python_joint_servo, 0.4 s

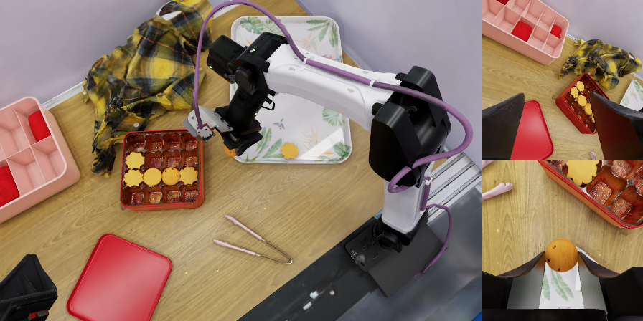R joints 15 117 95 -65 -39 -77, 357 -121 99, -14 62 -77, 99 9 -10, 41. L joints -5 45 47 -17 -6 -33, 306 280 290, 96 3 -27, 17 -85 50, 84. Camera 150 -5 752, 24 -16 -96, -58 -82 -1
right.servo_j([0.270, 2.038, 1.662, -1.142, -0.686, -1.348])
right.gripper.move(0.041)
left.servo_j([-0.090, 0.792, 0.828, -0.301, -0.110, -0.574])
left.gripper.move(0.084)

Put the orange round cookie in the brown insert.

right.servo_j([0.402, 1.968, 1.613, -0.713, -0.573, -0.786])
right.gripper.move(0.031)
